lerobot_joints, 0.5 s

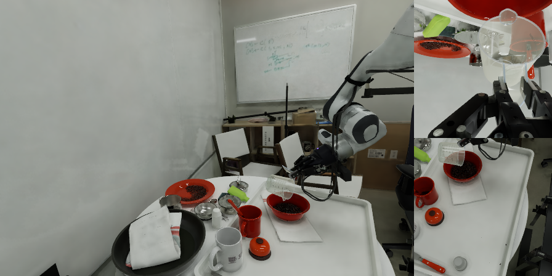R joints -48 25 12 -131 94 130 -152, 543 -198 194, 75 45 -48, -52 86 0, 23. Camera 399 563 539, 55 -80 -25, -83 -55 -7
{"j1.pos": -48.0, "j2.pos": 25.1, "j3.pos": 11.7, "j4.pos": -130.7, "j5.pos": 94.2, "j6.pos": 129.9, "j7.pos": -152.3, "grip.pos": 27}

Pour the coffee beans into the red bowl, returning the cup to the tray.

{"j1.pos": -38.4, "j2.pos": 5.4, "j3.pos": 16.7, "j4.pos": -145.5, "j5.pos": 96.6, "j6.pos": 152.8, "j7.pos": -134.1, "grip.pos": 0}
